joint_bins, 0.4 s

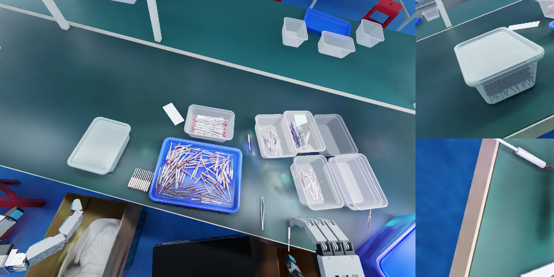R joints 62 -85 37 89 -125 -65 -66, 225 -275 26, 16 4 -99, -79 61 -10, 75, tips -101 -53 143, -122 -145 145, -94 -160 142, -67 -177 139. L joints -94 -52 -122 92 -102 -129 -27, 391 472 107, 94 -1 -35, -1 -100 1, 107, tips -104 45 145, -136 173 142, -106 187 141, -75 199 139. Camera 348 62 631, 41 -12 -90, -9 -99 10

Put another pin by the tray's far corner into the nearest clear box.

130 126 129 124 128 126 129 141 128 128 128 128 128 128 128 128 128 128 128 128 128 128 128 128 128 128 128 191 128 128 128 128 128 128 128 128 128 128 128 128
